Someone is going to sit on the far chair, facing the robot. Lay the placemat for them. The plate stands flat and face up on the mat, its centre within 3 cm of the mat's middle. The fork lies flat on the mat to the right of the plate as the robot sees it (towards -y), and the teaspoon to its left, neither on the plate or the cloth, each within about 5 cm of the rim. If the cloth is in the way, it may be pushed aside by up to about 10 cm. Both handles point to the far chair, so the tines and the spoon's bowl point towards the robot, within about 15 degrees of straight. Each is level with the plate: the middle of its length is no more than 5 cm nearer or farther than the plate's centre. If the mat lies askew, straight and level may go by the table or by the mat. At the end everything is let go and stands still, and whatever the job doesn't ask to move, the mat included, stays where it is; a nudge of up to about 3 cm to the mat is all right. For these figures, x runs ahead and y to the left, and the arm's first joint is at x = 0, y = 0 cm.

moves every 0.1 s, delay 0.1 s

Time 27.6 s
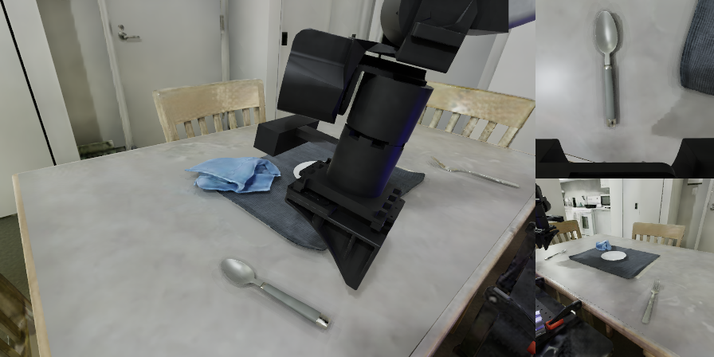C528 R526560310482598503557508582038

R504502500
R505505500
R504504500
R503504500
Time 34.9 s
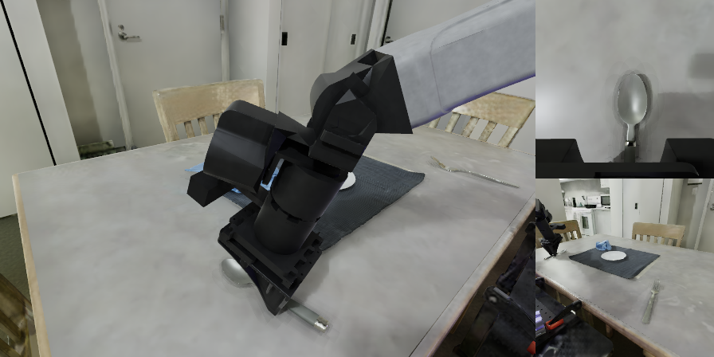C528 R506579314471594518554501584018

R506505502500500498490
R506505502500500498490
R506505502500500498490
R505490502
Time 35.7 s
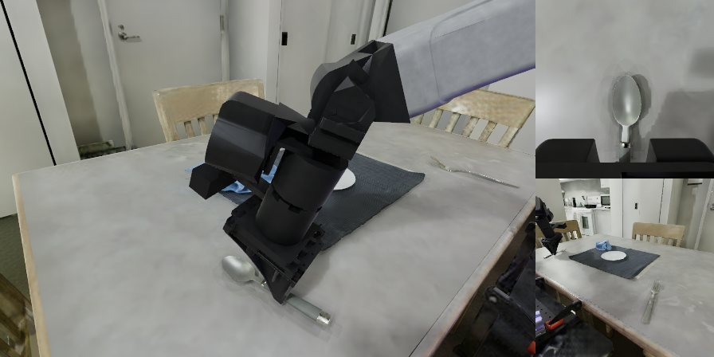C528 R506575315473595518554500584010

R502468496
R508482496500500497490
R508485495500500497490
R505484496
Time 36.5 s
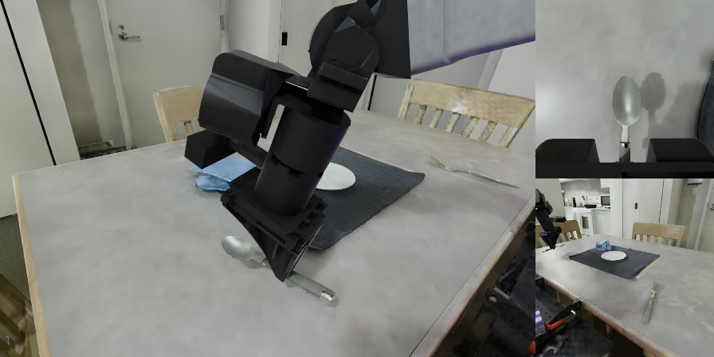C528 R506568315475595517555499584010

R498492499
R498493499
R497493499
R497493499
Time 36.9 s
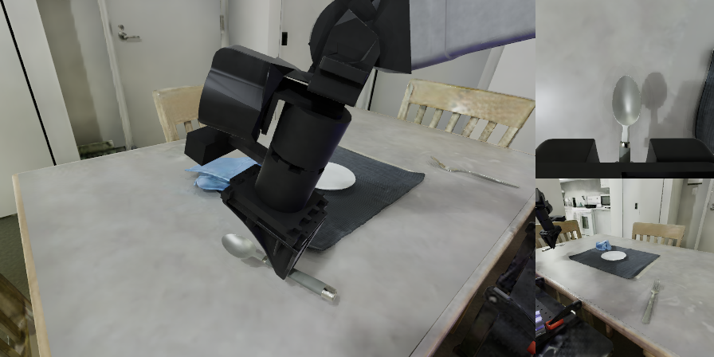C528 R507567315475595518555499584010

R497494499
R498494499
R498495499
R498496499
R499498500
hold
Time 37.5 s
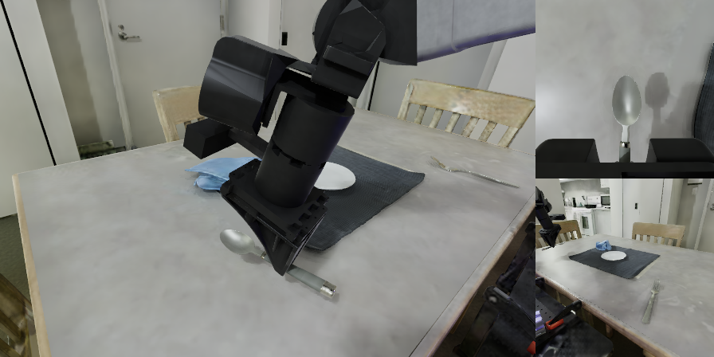C528 R506565315474595518554499584010

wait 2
R503498502500492498490
R506494503500485495490
R509491505500477493490
R511492505500473492490
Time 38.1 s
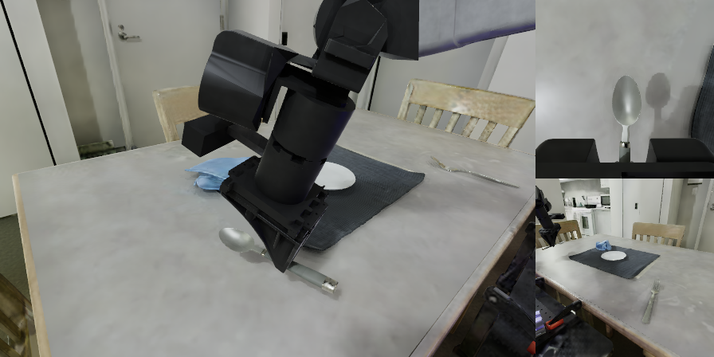C528 R506563316473595518550498587010

R516499504499471490490
R520505505498470487490
R520505506498469488490
R518506508497469489490
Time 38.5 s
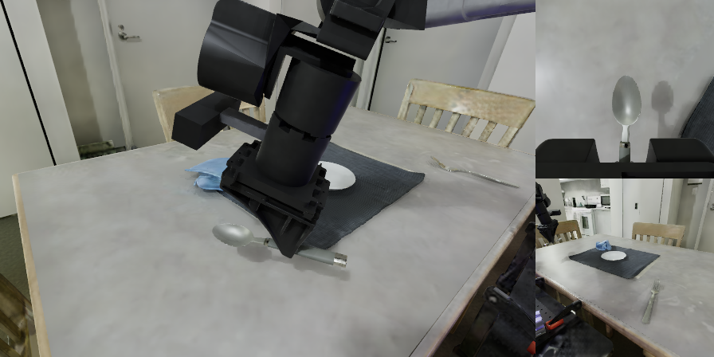C528 R508558316473596513526494596010

R519511508497469489490
R520511508496469489490
R518511508496469491490
R517510508496469492490
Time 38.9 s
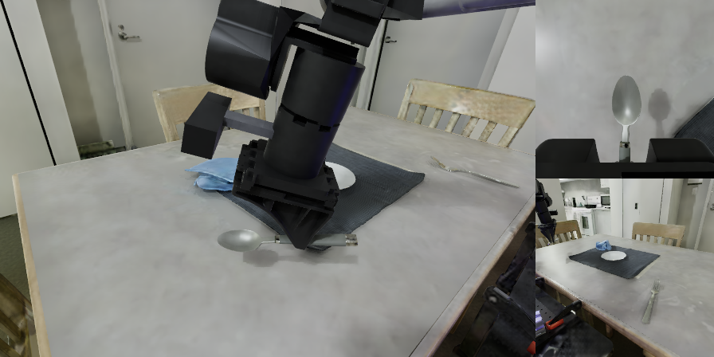C528 R512558318477597506499494600010

R517511507495469493490
R519511507495469493490
R521512506494469493490
R521511506494469494490
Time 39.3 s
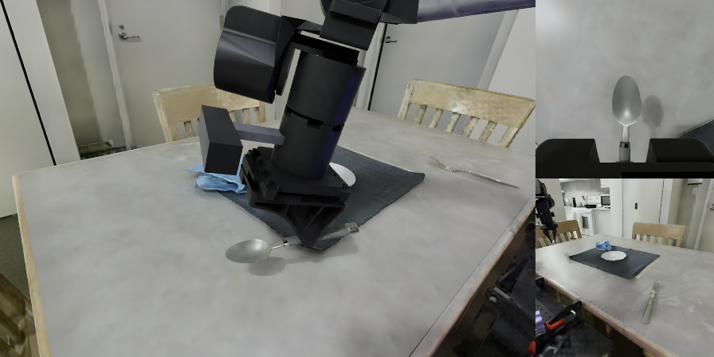C528 R515559321481598499471496596010

R519510506494468496490
R519511506494468497490
R518511506493468498490
R517512506493469499490
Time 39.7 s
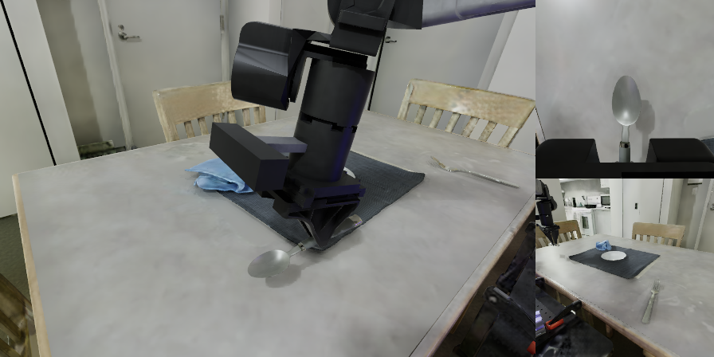C528 R520560323485598491446500584010

R516513506492469500490
R516513506492469501490
R514514506492469503490
R513514506491469504490
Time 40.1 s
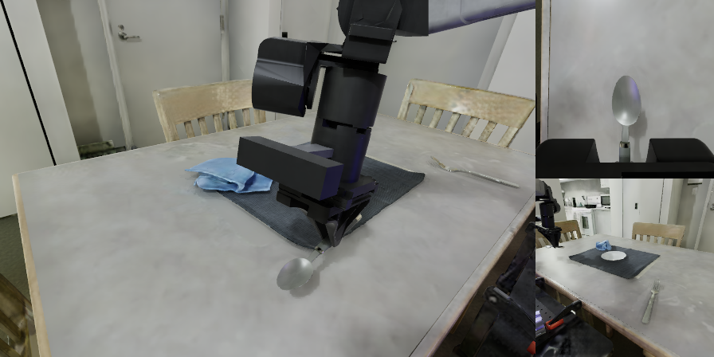C528 R524562326490598483425504566010

R512517505491470506490
R510521505491470508490
R507531504492476507490
R500540503494481508490
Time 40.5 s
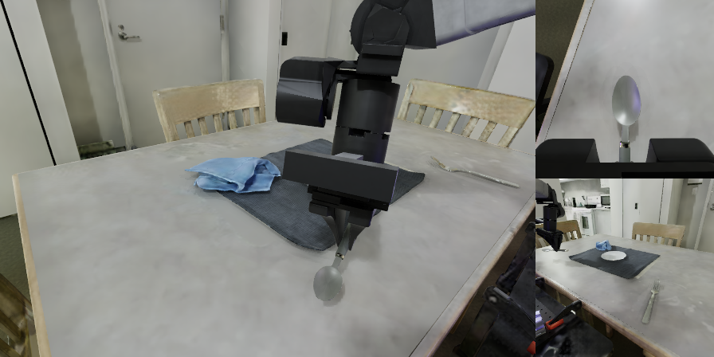C528 R530566328494596474410506544010

R495538502495488507490
R493533501496492506490
R492527501497495505490
R495527502497497503490
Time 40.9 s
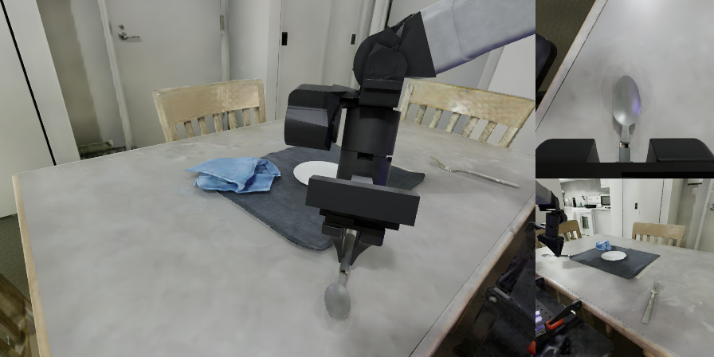C528 R530572329492595471406502533010

R499525501496498501490
R501523500496499500490
R503522500496499499530
R504522500496499498530
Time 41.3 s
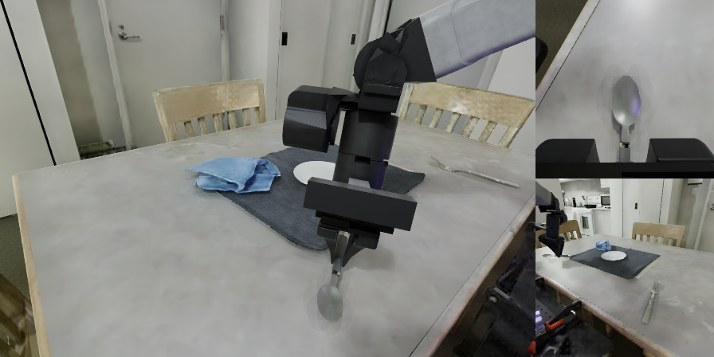C528 R528573329489595471405499532011

R505521500496499498527
R505521500496499498506
R505520500496499497500
R504518499497499497500
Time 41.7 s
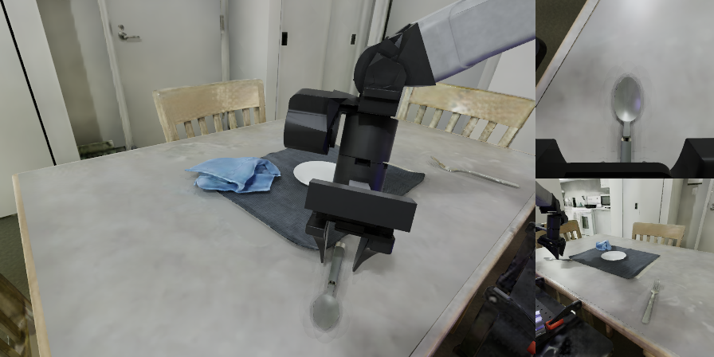C528 R529575329489595470405499532040

R503513498
R501505498
R500487499
R500473499
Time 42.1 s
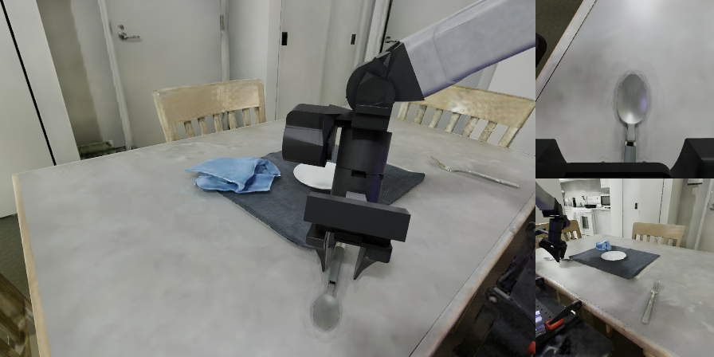C528 R529579329491594468405502531040

R499463496504500498500
R498455493509500496500
R499459490514500494500
R502466487518500492500
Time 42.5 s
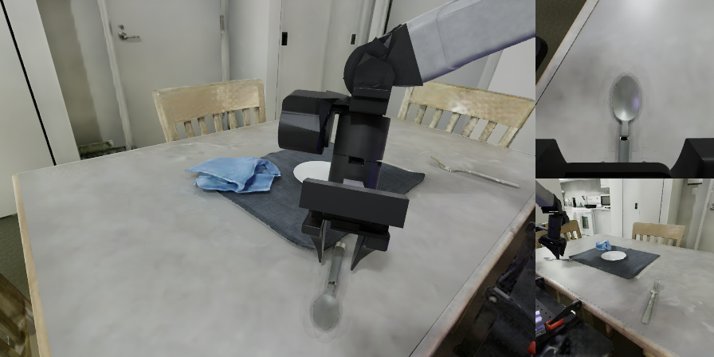C528 R527573329491595470405501530040

R505472489518501492500
R507477496514503493500
R507478502514504495500
R505479503515505496500
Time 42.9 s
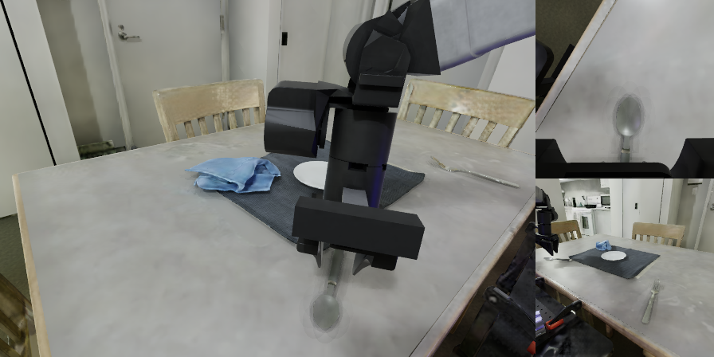C528 R526569323497598481404502527040

R504480500516504496500
R502479496516503497500
R501481495514502497500
R503483500510526497500
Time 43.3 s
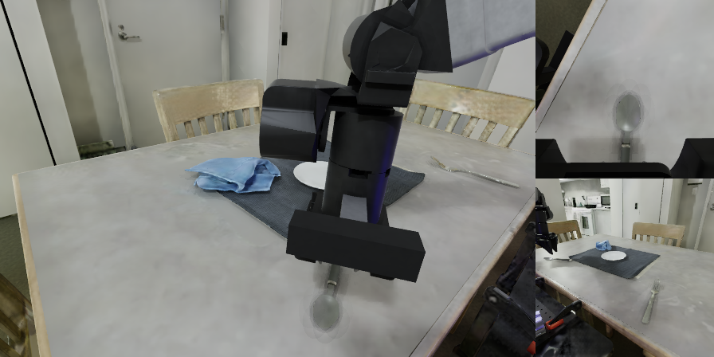C528 R526568322499600492404502528040

R504485504507549497500
R505488504505567496500
R510492503503576495500
R514493504502581494500
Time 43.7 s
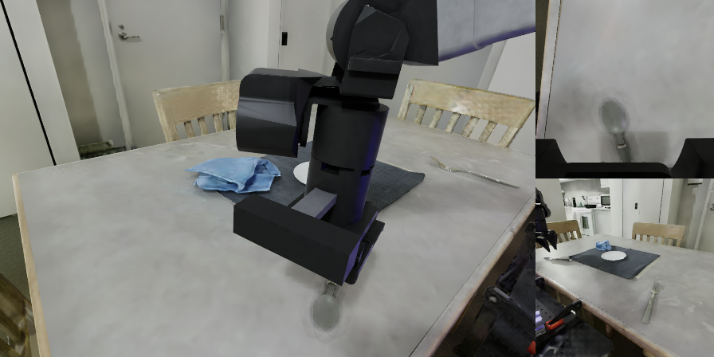C528 R523566321497600496422500563040

R517492503502583494500
R514490501502584494500
R512490499502584494500
R509491498501584495500
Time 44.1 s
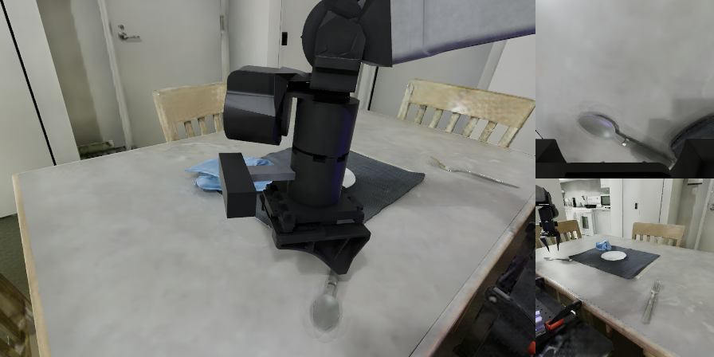C528 R524566321498600497487503599040

R508492498501584495500
R507493498501584495500
R507492497501584495500
R503487498503584497500
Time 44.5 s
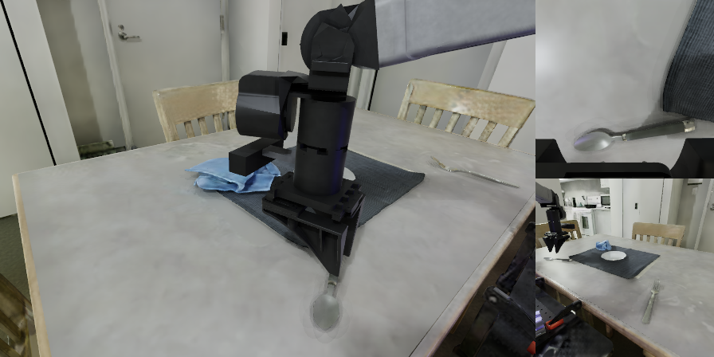C528 R526568320503600496561502579040

R494478501506584502500
R487471504509584505500
R484471507509584506500
R483475508508562506500
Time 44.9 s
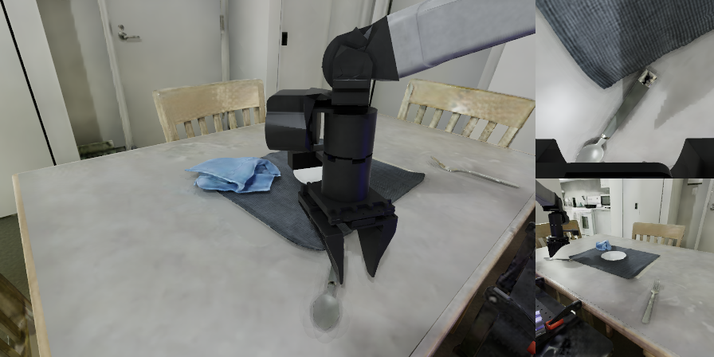C528 R528569318508599494599493513040

R485479509507540506500
R486481510506522506500
R490482509506513505500
R493480508506508505500
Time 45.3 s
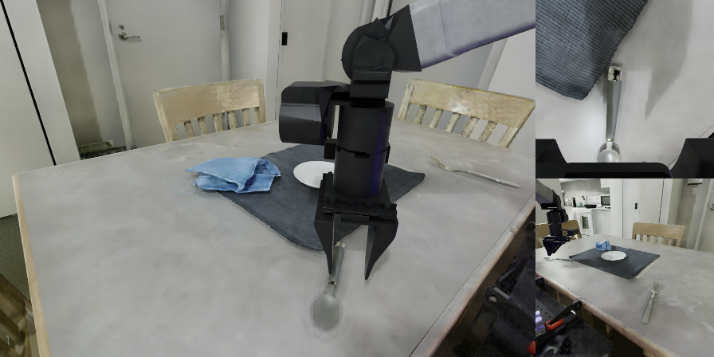C528 R525569319506600494597493475040

R495480507505506505500
R496481506505503505500
R498487504503501503500
R500495502
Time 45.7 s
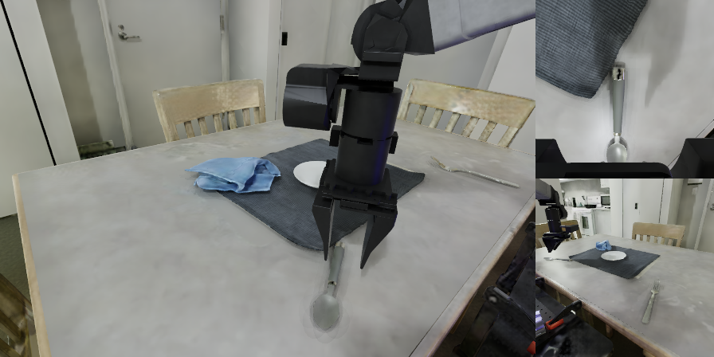C528 R523564321501600498595498469040

R501503501
R501504500
R501504499
R501504499
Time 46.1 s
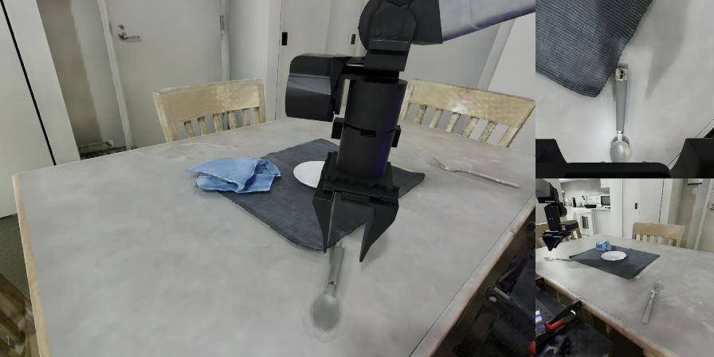C528 R523563321500600500595500469040

R501504499
R501504499
R501504499
R501503499
R501503499
R501503499
R501503499
R501502499
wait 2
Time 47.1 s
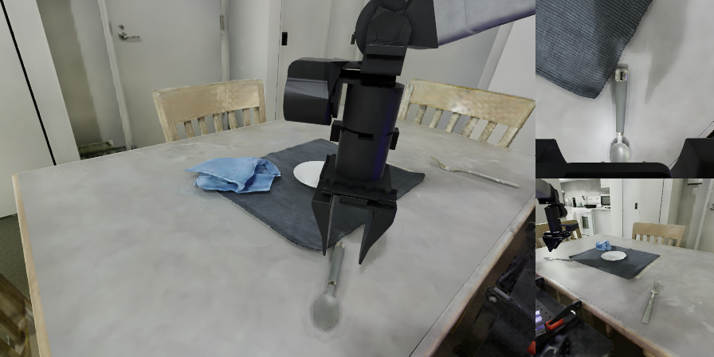C528 R523564321501600499595499469040

hold
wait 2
R502504505508501496500
R503507510515502493500
R504511514522503490500
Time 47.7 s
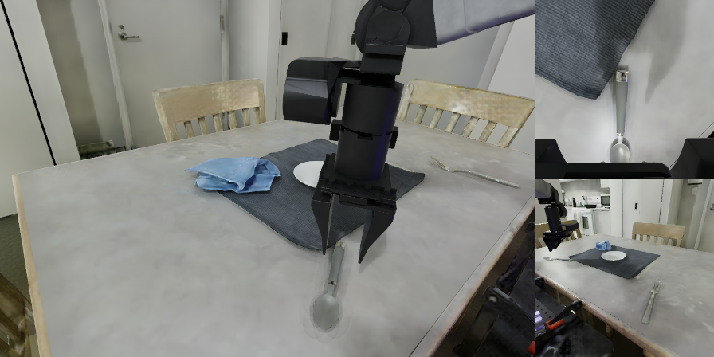C528 R523564322502600502595499469040

R505513515526503489500
R506513515528503490500
R507513518529504491500
R506516519526504493500
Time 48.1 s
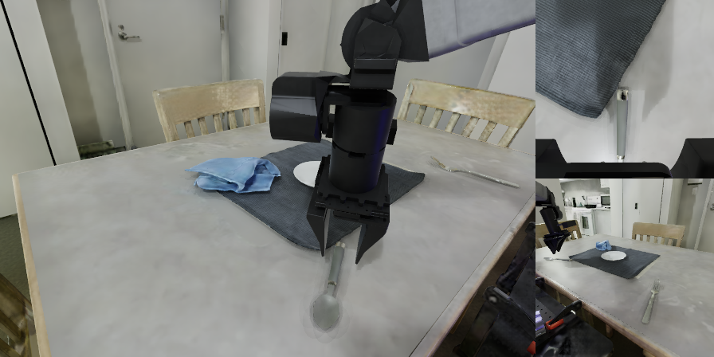C528 R524568325511596524595496469040

R505519518522503495500
R505520514518503497500
R504516509513502498500
R500515505508502501500
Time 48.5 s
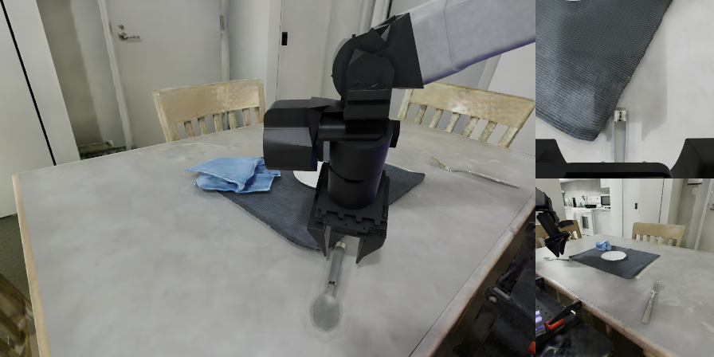C528 R526572330519589541594495467040

R496515503506501503500
R496516501504501503500
R496517501503501503500
R495516500503501503500
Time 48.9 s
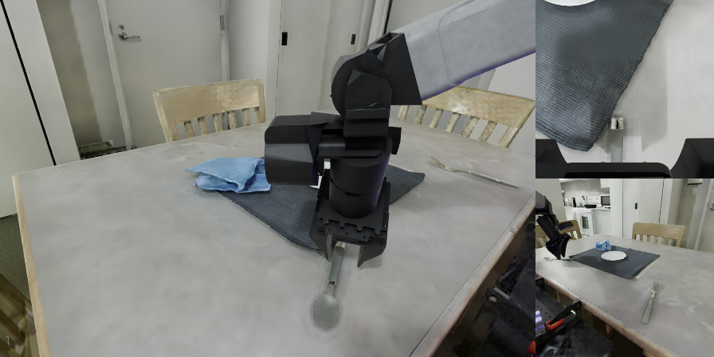C528 R527575331520587544594496466040

R495517500502501503500
R496516500502501503500
R496513500502501503500
R497510500502501502500
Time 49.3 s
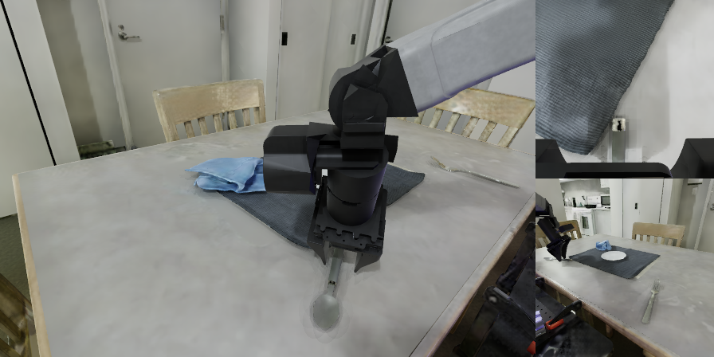C528 R527578331520587545594496466040

R496508500502501502500
R497507500502501502500
R497507500502501502500
R497507499502501502500
R497507500502501502500
R497507500502501502500
R497507500
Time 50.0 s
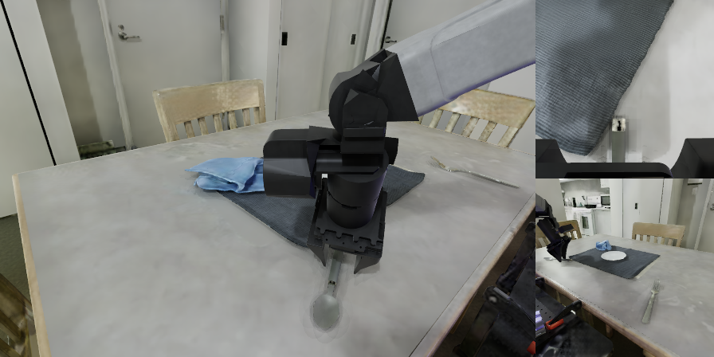C528 R527578331520587546594497466040

R497507500
R497507499
R497507498
R497507498
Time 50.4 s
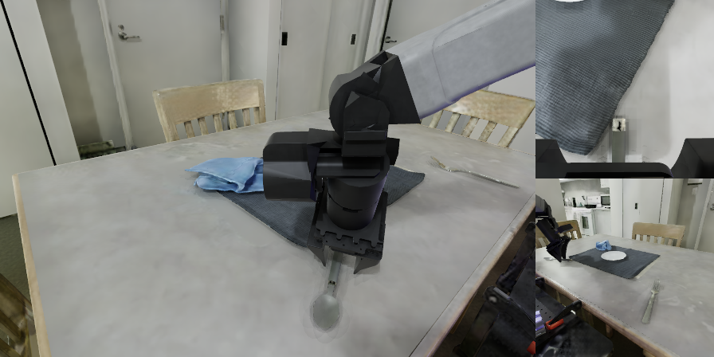C528 R527579331520586548594497467040

R495505499
R494504499498501502500
R494504499498501502460
R494504499498501502460
R498504497497500500474
R503501496496500499490
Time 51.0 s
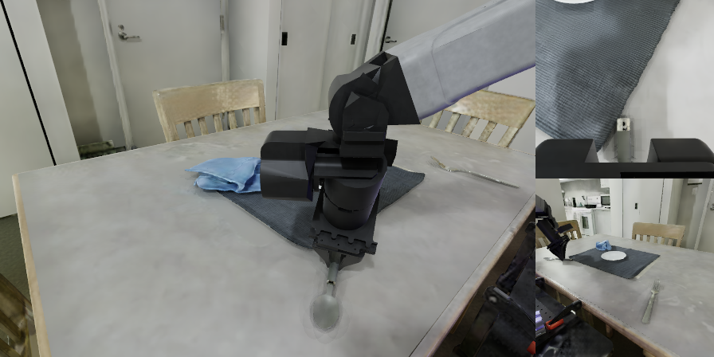C528 R525579332517586549594501466011

R503501496497500499490
R503501496497500499490
R503487496496500499490
R503472496497500499490
R502459496497500499490
R501446496497500499490
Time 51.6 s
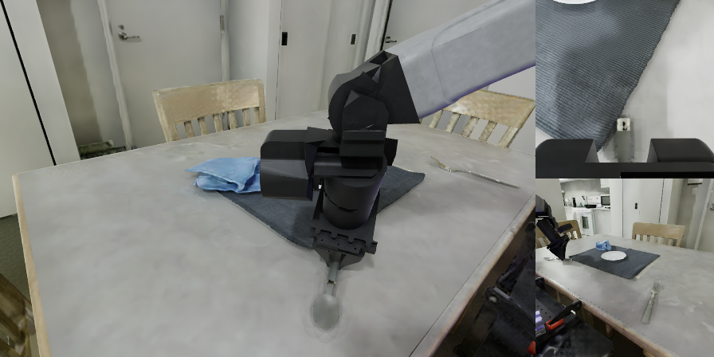C528 R524578332517585549594501466011

R503453496497500499490
R508465495496500498490
R512476494496500497490
R511478494496500498490
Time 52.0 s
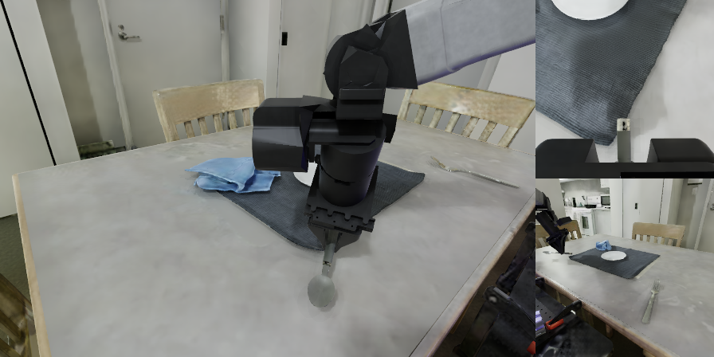C528 R523570332517586549594501466011

R507478495497500500490
R506478495497500500490
R504479496
R501480498
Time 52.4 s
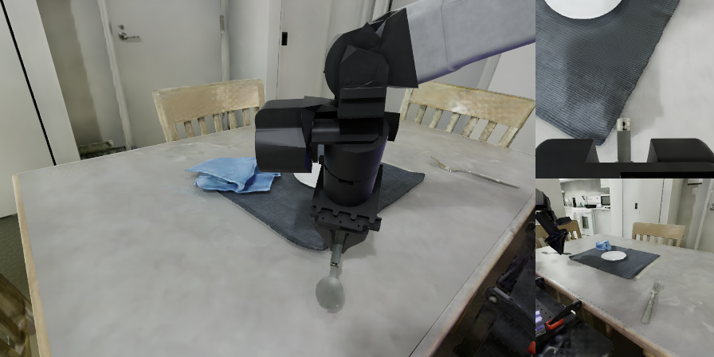C528 R525570331520586547594497466011

R500484499
R500491500
hold
R501504501
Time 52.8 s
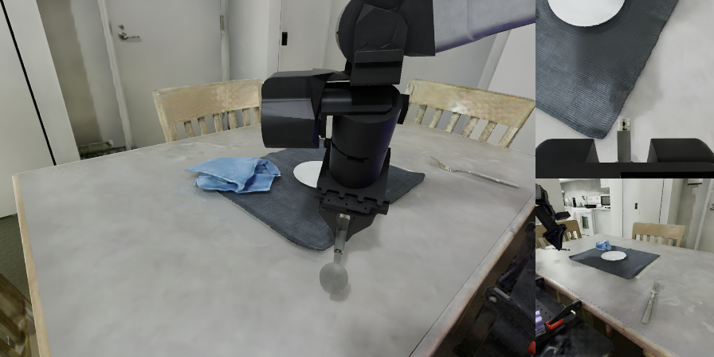C528 R525564330517587547594500466011

R500504501
R500504501
R500504501
R500504501
R500504501
R500504501
R500504501
R500504501
R498504516496493500490
R496503530491486499490
R494503541489479500490
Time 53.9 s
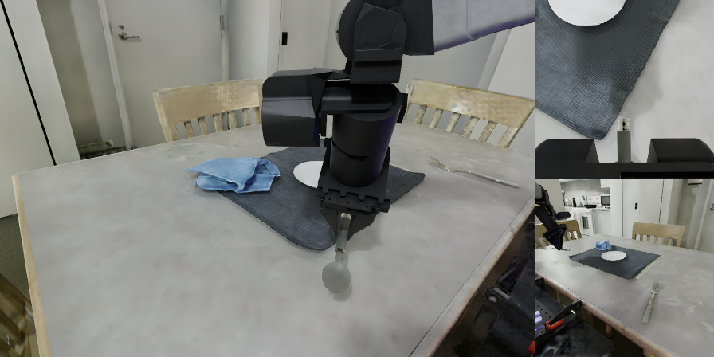C528 R525564332517588545595497468011

R490502545489475502490
R485502540491470504490
R481502534493467505490
R480503532495465506490
